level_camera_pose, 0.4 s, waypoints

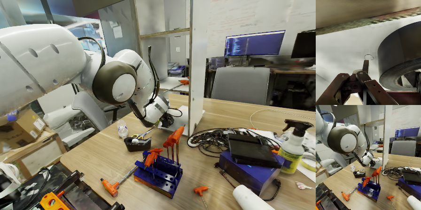R 42 505 804, 42 82 38, -68 0 73, 52. Camera 553, -3 42 91, 100 8 0
R510626451542582538432500573052

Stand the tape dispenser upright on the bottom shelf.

R497613436544582537435501576052
